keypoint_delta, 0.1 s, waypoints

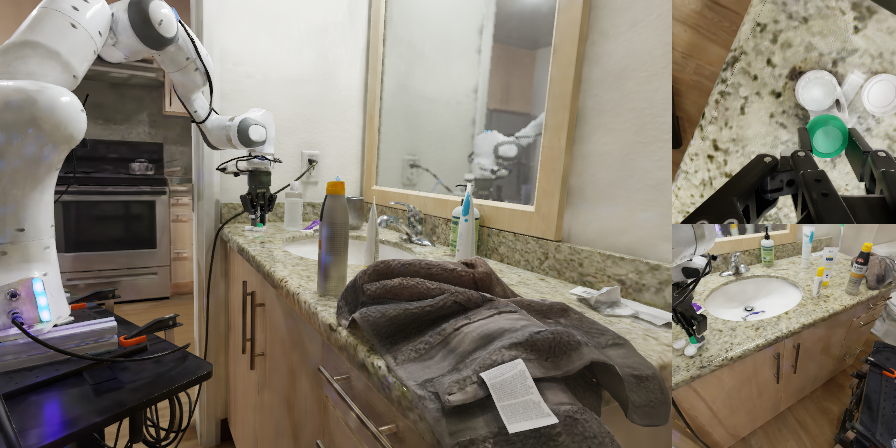R -239 194 1283, -2 100 -2, 61 3 79, 32. Camera 224, 1 15 99, 100 -4 0

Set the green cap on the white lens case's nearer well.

R503508506524501529485498479
